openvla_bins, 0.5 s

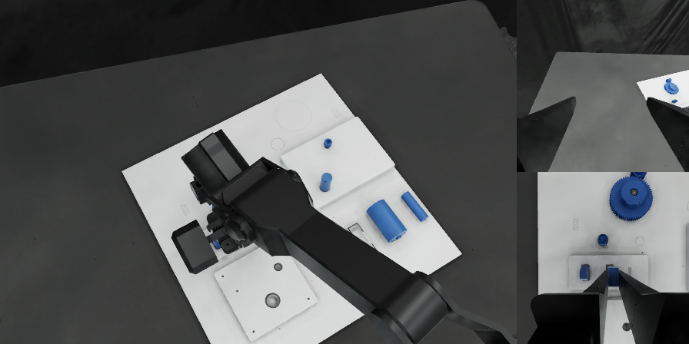R -30 76 756, -16 16 97, 86 -46 21, 9. L -323 101 475, -19 -40 90, 97 -23 10, 86. Camera 759, -1 -44 -90

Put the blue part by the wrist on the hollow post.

128 131 133 128 128 128 15 128 128 128 128 128 128 255
